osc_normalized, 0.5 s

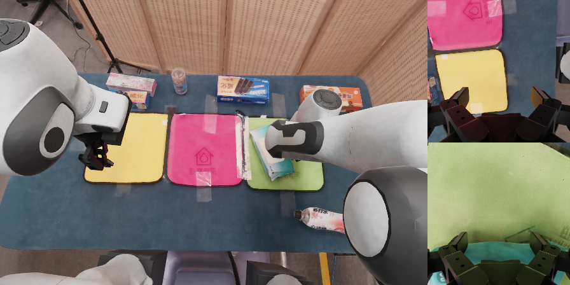R 496 -248 24, 0 0 -100, -90 -43 0, 85. L 328 251 311, -1 -1 -100, -100 -2 1, 85. Camera 158 -4 833, 37 3 -93, 12 -99 1

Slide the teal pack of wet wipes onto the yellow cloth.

[-0.152, 0.232, 0.000, 0.001, 0.006, -0.294, -1.00, 0.002, -0.001, 0.401, 0.000, 0.000, 0.000, -1.00]
